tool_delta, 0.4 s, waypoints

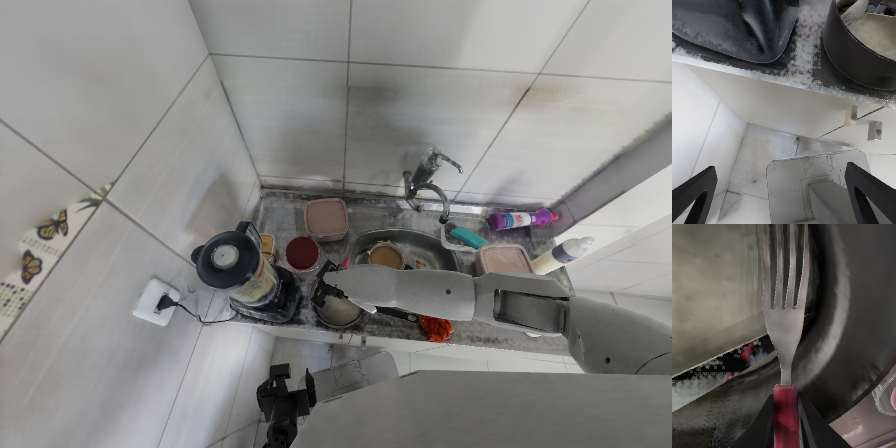R -5 840 271, 1 94 35, -79 -20 57, 17. L -125 778 -19, -8 76 64, 99 -1 13, 89. Base. Head -15 60. Camera 1035, 0 87 49, 100 0 0

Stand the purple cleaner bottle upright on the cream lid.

R500494464500500500519 L500500501500500500500 B500500499 E500501
